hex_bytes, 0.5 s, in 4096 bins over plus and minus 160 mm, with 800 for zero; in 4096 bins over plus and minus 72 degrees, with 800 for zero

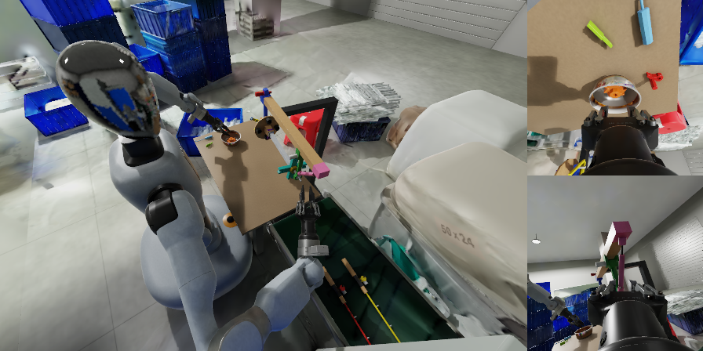R 163 636 481, 2 -37 93, 96 26 8, 28. L -225 831 1070, 69 73 5, -7 0 100, 43. Camera 1304, 0 76 65, 100 0 0

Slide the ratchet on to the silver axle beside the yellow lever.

800800800800800800B928357E482B81181181690E
